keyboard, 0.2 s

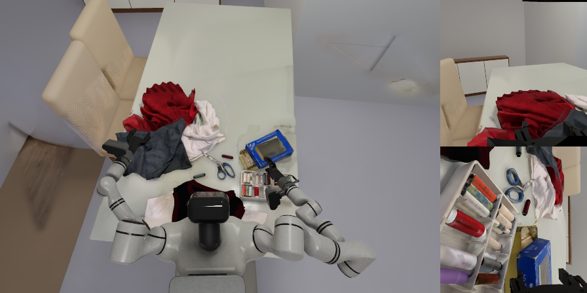R 218 1125 509, -34 51 79, -21 -86 46, 62. L -375 1053 642, 22 28 93, 97 4 -24, 62. Camera 1221, 0 88 47, 100 0 0

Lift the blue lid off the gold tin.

R> f3 s1 i1 q1 l1
